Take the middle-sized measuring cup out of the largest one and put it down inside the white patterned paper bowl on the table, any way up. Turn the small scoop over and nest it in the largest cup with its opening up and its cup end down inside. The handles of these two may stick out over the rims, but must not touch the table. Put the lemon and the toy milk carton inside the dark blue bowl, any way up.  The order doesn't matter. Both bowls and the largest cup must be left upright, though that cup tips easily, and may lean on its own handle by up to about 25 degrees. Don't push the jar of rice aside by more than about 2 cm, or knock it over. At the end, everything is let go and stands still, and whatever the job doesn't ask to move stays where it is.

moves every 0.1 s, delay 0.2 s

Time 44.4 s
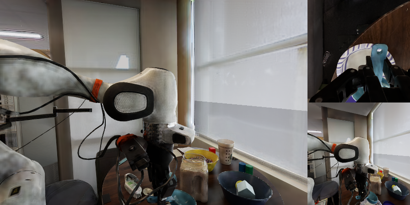C504 R503575347498600500460499592022e386495329

R505500497
R504500498
R503501498
R502501498
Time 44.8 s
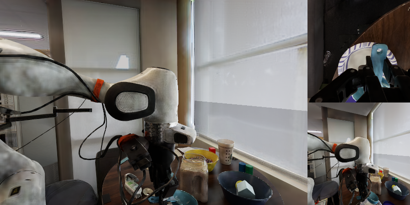C504 R504575347498600500460499592022e386495330

hold
hold
R499501501
R499501502
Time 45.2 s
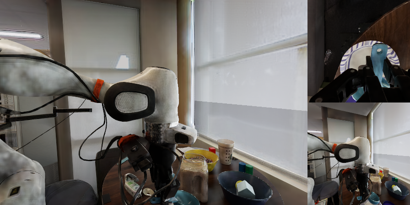C504 R505575346500600500460500592022e386495330

R499501502
R499501502
R499501501
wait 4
R499506500
R499513500
R499525500
R499534500
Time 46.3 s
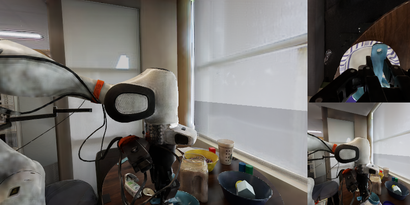C504 R505576346500600500460500592022e386494330

R499536499
R499534498
R500525497
R500517497
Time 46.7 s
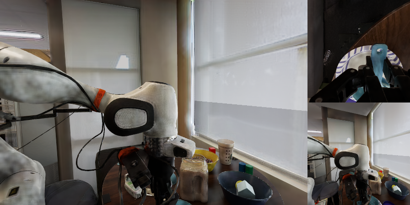C504 R504585347500600500460500592022e387494331

R501509497
R501504497
R501501497
R501501497
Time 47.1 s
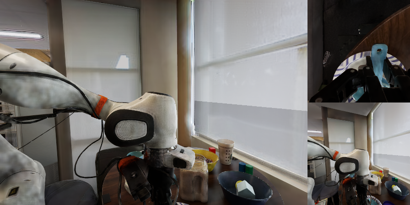C504 R504590347500600500460500592022e388494332

R501500497500500500523
R501500498500500500523
R501499500500500500523
R501499501501500500522
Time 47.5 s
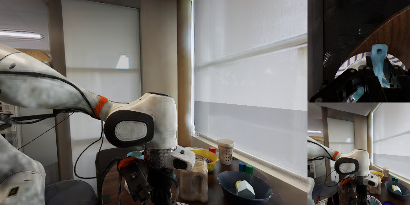C504 R504590346500600500460500592022e388494332

R501499502501500500512
R501499502
R501499502
R501498502
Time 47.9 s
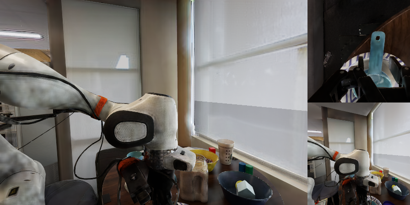C504 R504591345500600500461500592045e388494332

R500498501
R500498501
hold
hold
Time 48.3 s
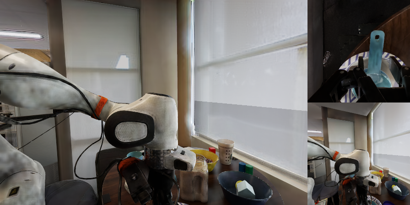C504 R504590346500600500460500592045e388494331

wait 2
R499487503500499500500
R499474505
R499472527503492498500
R498475548505486496500
R497490574508479494500
R496503589509475493500
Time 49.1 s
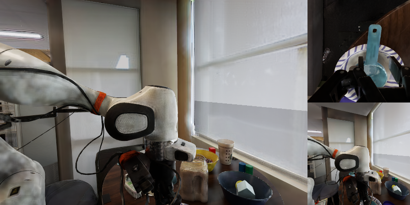C504 R506585349503600501457500590045e388494330

R497514595510473491500
R496519595510473490500
R496519583508476490505
R497517571507480491505
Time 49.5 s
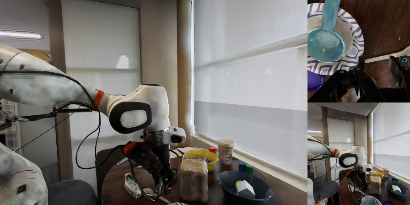C504 R506583374509599512435497576045e389495327

R498514551505485493500
R500511535503490495500
R500509519502494497500
R500507510501497499500
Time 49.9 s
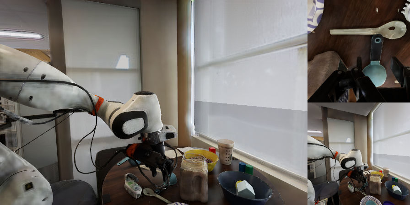C504 R506587395515597521421499561050e393495327

R500506505
R500505503
R500505503
R500505503
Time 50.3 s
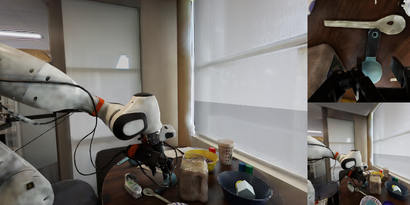C504 R506587398516596522418500558050e395494327

R500505502
R500505501
R500503500
R500501498
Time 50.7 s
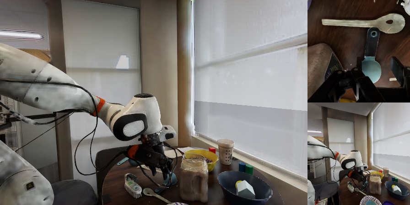C504 R506588399515596523418499557050e395494328

R500500497
R500499497
hold
hold
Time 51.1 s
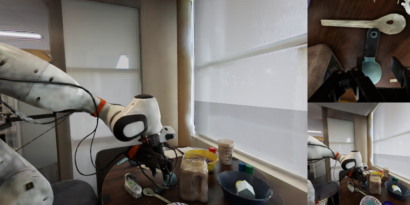C504 R506589399516596522418500557050e395494329

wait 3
R499503501
R500507501
R501516502500501500500
R502524503
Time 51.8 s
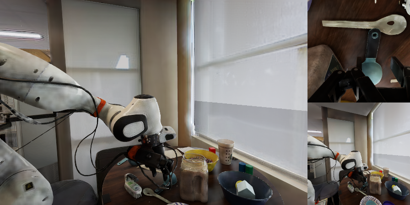C504 R506589399516596522418500558050e395494329

R504529502500502500494
R505531502499502501494
R506528501499502501494
R506523501
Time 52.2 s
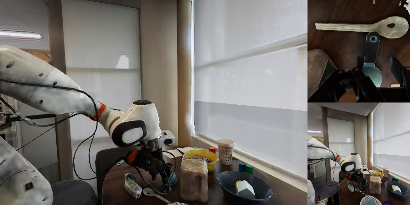C504 R505595400516596523419500558046e397493331

R506516501
R505511501
R504507502
R503504502
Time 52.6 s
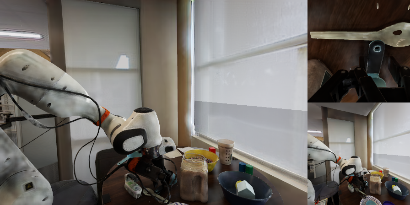C504 R506601400516596522420500560043e400492334

R502503502
R502502502
R502502502501500500460
R502502503501500500460
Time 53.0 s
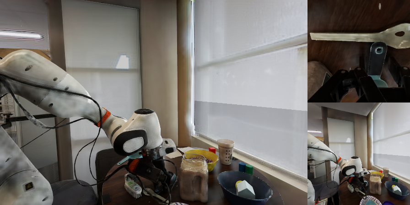C504 R507602400516596521420501560043e401491335

R501502503501500500460
R500502502500500501471
R500503500500500501479
R500503500499500501479
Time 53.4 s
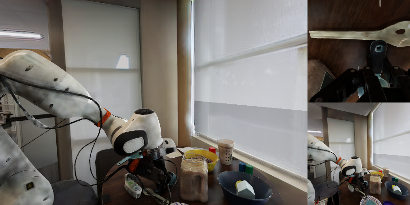C504 R507602401517596523420500560022e401491335

R500503500499500501479
R499503499
R499503499
R499503499
R499503499
R499503499
R499503499
R499503499
R499503499
R499503499
R499503499
R499503499
R499503499
R499493499
R499483499
R497461504499504502490
R496439509499507502490
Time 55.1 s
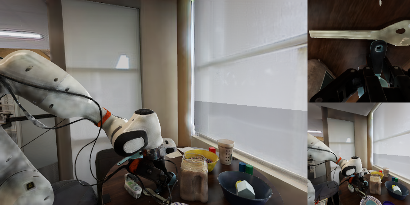C504 R507602401517596523420500560022e401492335

R491427522498518503490
R486424531498527504490
R483437542496538505490
R484451549495546505490
